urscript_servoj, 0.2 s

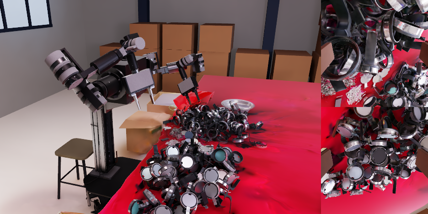R joints 45 36 -2 -114 114 101 -79, 335 -455 386, 30 1 -95, 60 77 20, 74. L joints -12 61 -2 -123 110 -75 13, 427 214 201, 50 -31 -81, 77 -27 58, 74. Camera 856 -1677 856, -32 88 -34, 94 34 0
servoj([0.7871, 0.6222, -0.0349, -1.9846, 1.9857, 1.7708, -1.3763]) # right
rq_move(0) # right
servoj([-0.2104, 1.0711, -0.0326, -2.1459, 1.9145, -1.3104, 0.2234]) # left
rq_move(0) # left

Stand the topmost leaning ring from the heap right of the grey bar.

servoj([-0.1705, 1.0930, -0.0398, -2.1458, 1.9219, -1.3099, 0.1201]) # left
